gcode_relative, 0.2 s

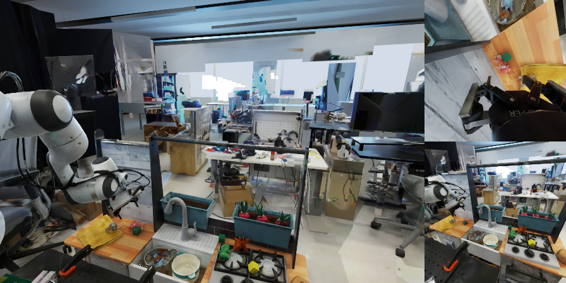R 645 247 227, 34 0 -94, -86 40 -31, 89. Camera -38 -477 840, 90 36 -26, 37 -93 0

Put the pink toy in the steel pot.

G91 G1 X6.7 Y1.7 Z-18.1 A-3.5 B0.3 C9.5 S78.9
